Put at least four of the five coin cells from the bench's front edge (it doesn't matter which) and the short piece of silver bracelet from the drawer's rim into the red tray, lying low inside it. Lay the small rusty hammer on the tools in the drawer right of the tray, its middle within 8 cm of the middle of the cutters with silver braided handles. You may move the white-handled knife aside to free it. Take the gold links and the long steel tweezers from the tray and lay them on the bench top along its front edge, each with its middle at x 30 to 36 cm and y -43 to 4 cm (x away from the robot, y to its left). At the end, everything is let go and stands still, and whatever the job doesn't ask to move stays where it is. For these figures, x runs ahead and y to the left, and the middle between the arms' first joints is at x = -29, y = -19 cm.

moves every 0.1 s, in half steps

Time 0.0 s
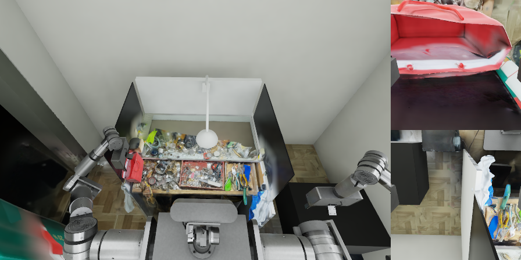C551 R630712313500600502400500501080e689647261 L400753388498600500501500400080e355722343

L515504494500510500460
R501504497 L531504494501520502460
R501504497 L557510483502538503471
L579514477504552502488e524494521
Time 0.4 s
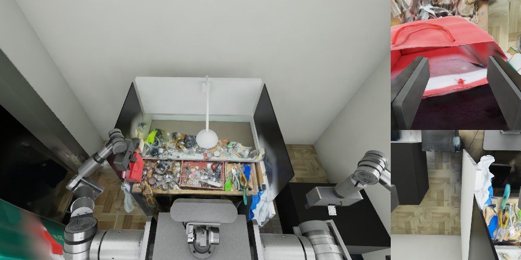C551 R630712313500600502400500501080e689647261 L408756385497600502481501402037e358723345

L590522471504558502494e527496523
L587524470503562505500
L587534470502564503500
L584542470504564502500
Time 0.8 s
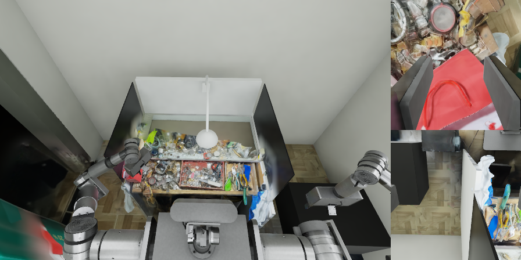C551 R630712313500600502400500501080e689647261 L425762379496600506439502421033e365725348

L577552469505564504500
L571562468503564505500
L563570468502562503500e550566483
L558576469502560503500e548576472
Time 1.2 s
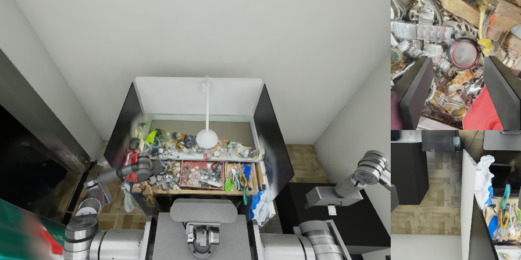C551 R630712313500600502400500501080e689647261 L439775373497599511409502458033e373734347

L562584464499560503500
L557584467500562504500
L549580469503558505500e530552469
L546576471503556505500e544578449
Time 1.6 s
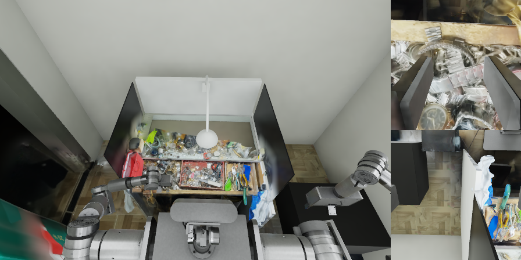C551 R630712313500600502400500501080e689647261 L450791367500599514400499503033e379744341

L541560471499540503500
L530542480498526501500
L513518495501514502500e516522484
L504506500e512514489
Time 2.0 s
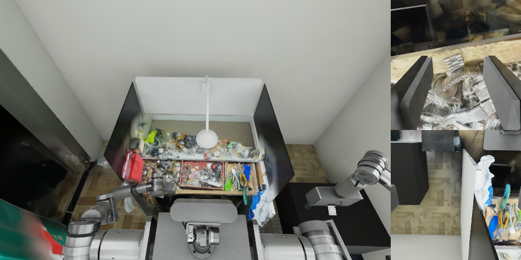C551 R630712313500600502400500501080e689647261 L455798364501599514402498520033e383753335

L504500502
hold
L500498504
L500498504
hold
L502504503502492499493
L503508505502482496493
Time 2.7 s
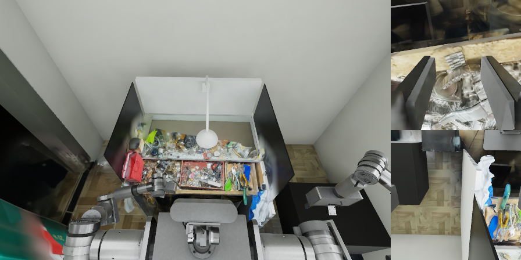C551 R630712313500600502400500501080e689647261 L455799364501599515401498516029e385754334

L504516507506470494500e528548449
L505522509509460492500e540562433
L514526496504462491500
L509524499503470494500
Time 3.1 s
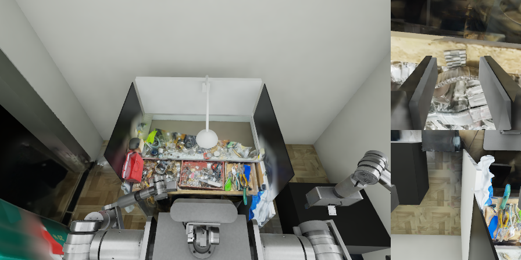C551 R630712313500600502400500501080e689647261 L456802366500598520400502492027e389762325

L505526504502484496500e527534452
L502532503e526534450
L505522497
L501508497
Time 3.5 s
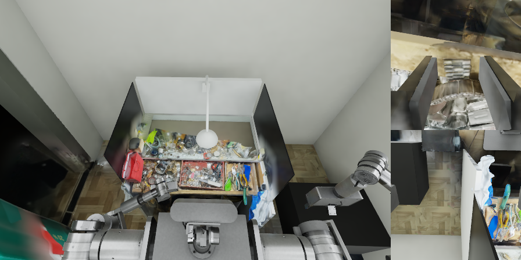C551 R630712313500600502400500501080e689647261 L456807367500598521401504485027e393767318

hold
hold
L500504500
L502510499500496500500
L502514499e522520466
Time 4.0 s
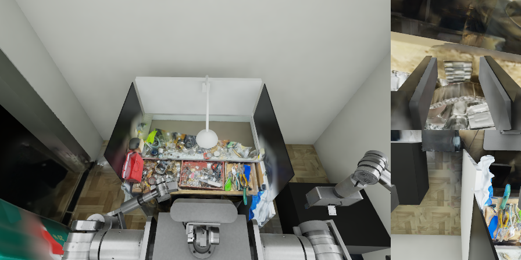C551 R630712313500600502400500501080e689647261 L456808367500598522401504484027e393768317

L500516500e528522461
L504512495
L501504497
L502500496
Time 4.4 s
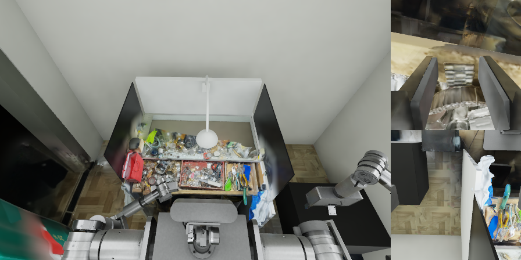C551 R630712313500600502400500501080e689647261 L456809368500598522401504483026e397771312

L501496497
L501496495
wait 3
L500502500
hold
hold
Le510508485
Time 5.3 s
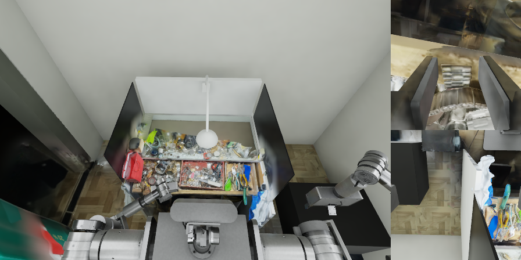C551 R630712313500600502400500501080e689647261 L456809367500598522401504483026e397771312

Le511508487
hold
hold
hold
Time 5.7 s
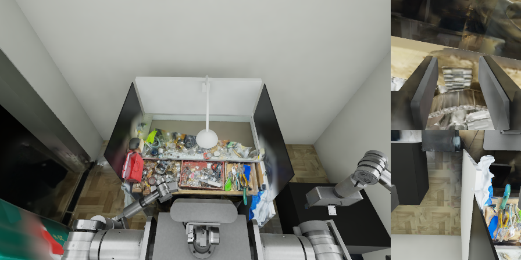C551 R630712313500600502400500501080e689647261 L456809367500598521402504483026e399771311

hold
L499502503
hold
hold
Le511506487
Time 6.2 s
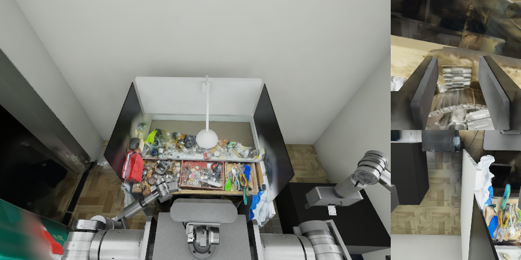C551 R630712313500600502400500501080e689647261 L456809367500598522401504483026e399771311

Le511506487
L502502496
hold
hold
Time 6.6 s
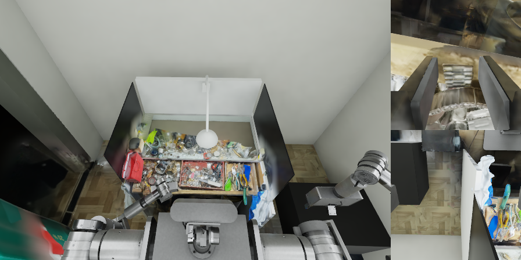C551 R630712313500600502400500501080e689647261 L456809367500598522402504483026e400772309

L498502501
hold
hold
Le509506488
Le509506488
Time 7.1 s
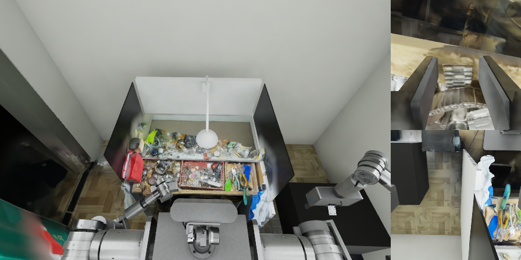C551 R630712313500600502400500501080e689647261 L456809367500598522402504483026e401772309

hold
hold
hold
L500500500500500500485
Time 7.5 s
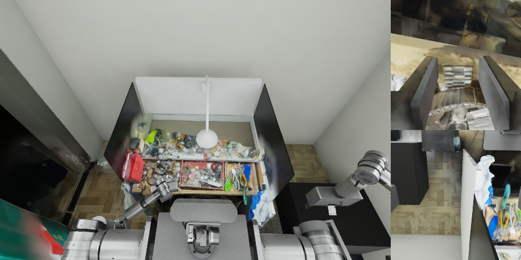C551 R630712313500600502400500501080e689647261 L456809367501598522402504483023e401773308

L500500500500500500485
L500500500500500500492
L500500500500500500492e509504488
L500500500500500500492e508504491
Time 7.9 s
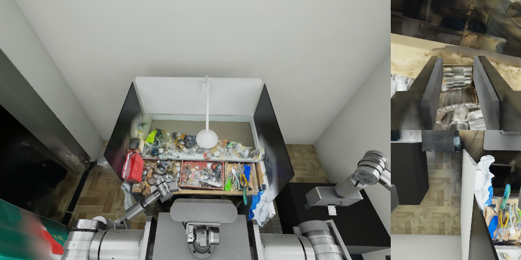C551 R630712313500600502400500501080e689647261 L457809367501598522402504483020e402773308

hold
hold
hold
L499482498499502498490
L499462498500504496490
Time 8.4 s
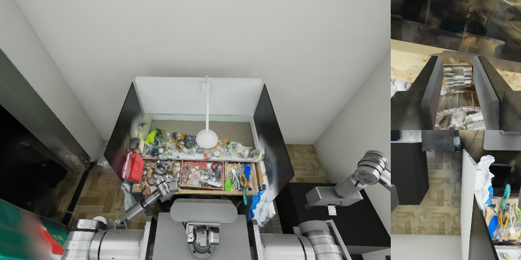C551 R630712313500600502400500501080e689647261 L456809366501598520401504483020e402773307

L510430510500506493490
L519406517499508491490
L550412550500510488490
L575432577500512488490
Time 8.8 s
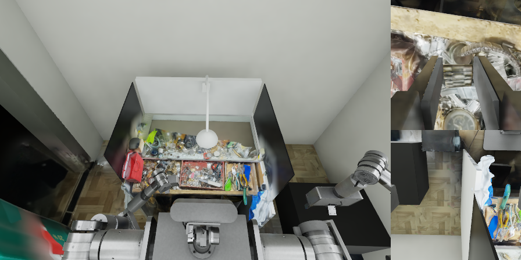C551 R630712313500600502400500501080e689647261 L463793372509598518401511491020e409768319

L584446590498510489490
L585452591498508489490
L589462589498510489490e537434583
L594468586498510489490e528426583
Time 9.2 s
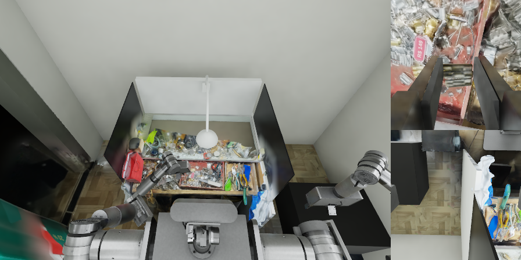C551 R630712313500600502400500501080e689647261 L481785390518597515402519498020e420756334

L589478582500510493490
L591486577500510493490
L572492556499506494490e522440550
L549494536500504496490e502448543
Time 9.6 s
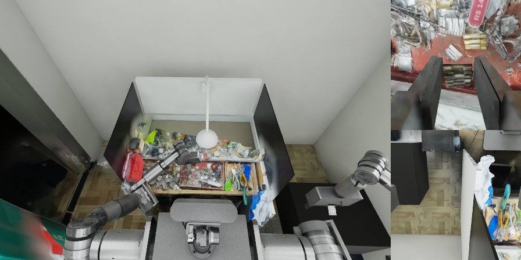C551 R630712313500600502400500501080e689647261 L498783403525596513403524503020e425744345

L516496523
L502496508
hold
hold
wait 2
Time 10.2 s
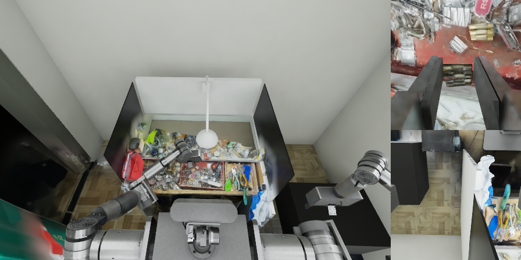C551 R630712313500600502400500501080e689647261 L499783405525596513403524504020e425741348

L510510506
L518520515503500501490
L534542527505498504490
L544558537508498507490e526474513
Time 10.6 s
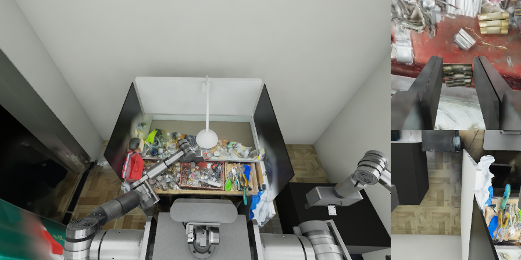C551 R630712313500600502400500501080e689647261 L504790409523596516403523503020e428740348

L539564528505500504490e519476512
L522566522
L513550511
L509534504
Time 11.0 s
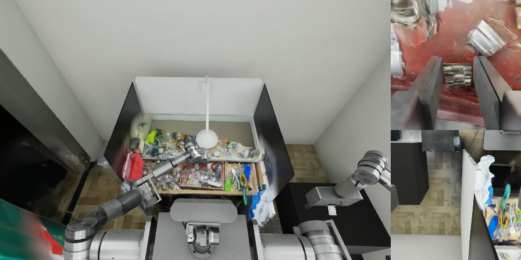C551 R630712313500600502400500501080e689647261 L509801414522596518402521504020e432737349

L504516502501500502514
L502504499501500502509
hold
hold
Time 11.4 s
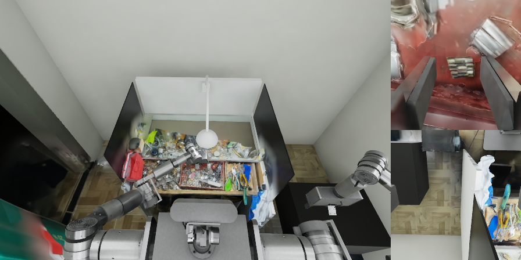C551 R630712313500600502400500501080e689647261 L509802414521596518402521504029e433737349

hold
hold
L495482496
L492464493
L493458495499480498500
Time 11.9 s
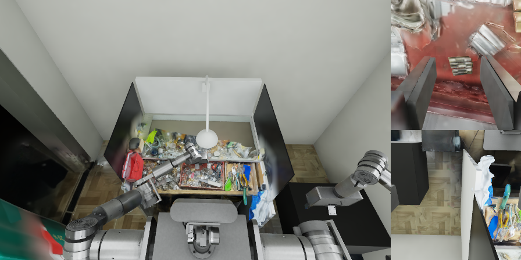C551 R630712313500600502400500501080e689647261 L508798412520596518402520501029e432737349

L491460496496460498500
L493470492493440495500
L493480492490424494500e517496497
L491490484490418494478e514498496
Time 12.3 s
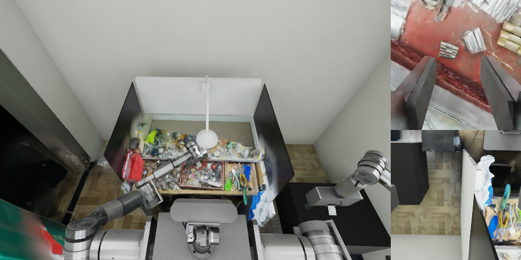C551 R630712313500600502400500501080e689647261 L505793411513597521415522451021e435738348

L481498483491418496478
L482500481490420494493
L482504478487418494500
L485504479487420494500e508494502
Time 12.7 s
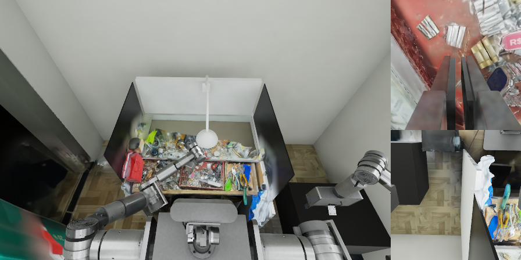C551 R630712313500600502400500501080e689647261 L502792407504598518462519409003e439739345

L486504480490422494500e497486511
L481502495495440499500
L491504496495456499500
L495520496496472498500
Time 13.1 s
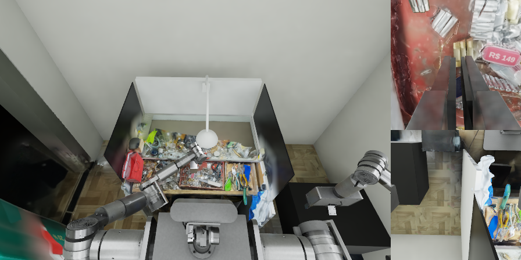C551 R630712313500600502400500501080e689647261 L499793405499599515502515401003e440738346

L496534498497488499500e478496513
L496544500e472494516
L486544512
L494526506
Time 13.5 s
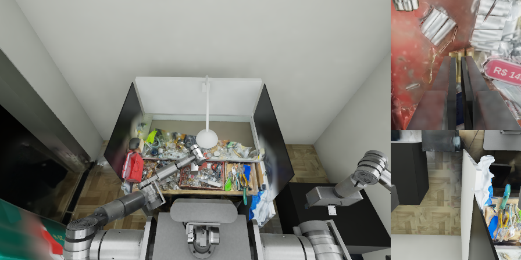C551 R630712313500600502400500501080e689647261 L499801406499599513506513401003e438738347

L497508499
hold
hold
L497506499
L495514499
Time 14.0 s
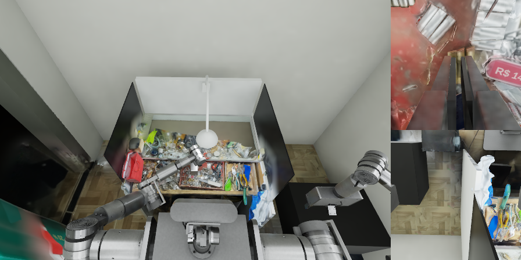C551 R630712313500600502400500501080e689647261 L498802406499599513506513401003e438738347

L495518499
L496518500
L498510501
Le492496507
